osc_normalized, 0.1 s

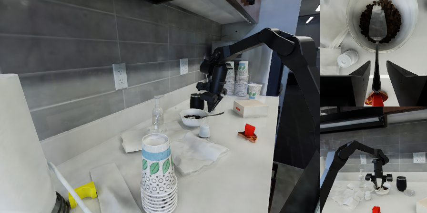R 421 -114 98, 17 5 -98, 19 -98 -2, 30. Camera 48 534 342, 71 -64 -29, -68 -74 -5

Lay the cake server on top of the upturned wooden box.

[0.001, 0.002, -0.034, 0.001, 0.001, -0.005, 0.28]
